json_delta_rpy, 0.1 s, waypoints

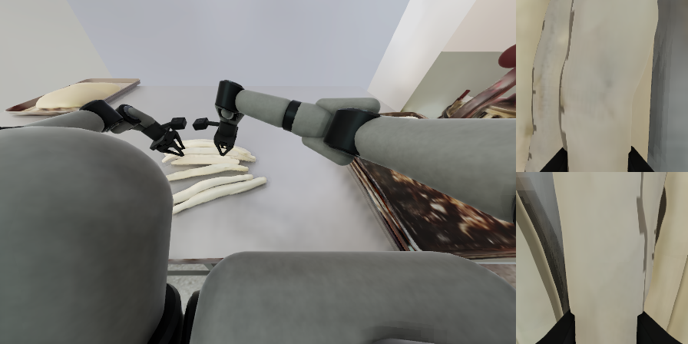R 532 192 57, 3 29 -96, 100 -7 1, 25. L 536 355 51, 10 -47 -87, -99 -9 -7, 25. Base. Camera 66 61 422, 70 0 -72, 0 -100 0

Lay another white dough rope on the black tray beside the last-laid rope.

{"right": {"position": {"x": -2.8, "y": -1.9, "z": 25.9}, "rotation": {"roll": 0.2, "pitch": 0.5, "yaw": -0.6}}, "left": {"position": {"x": -2.5, "y": -1.9, "z": 28.2}, "rotation": {"roll": 0.0, "pitch": -0.4, "yaw": 0.0}, "grip": 0.27}, "base": {"forward": 0.0, "left": -0.9, "turn_left": 0.0}}
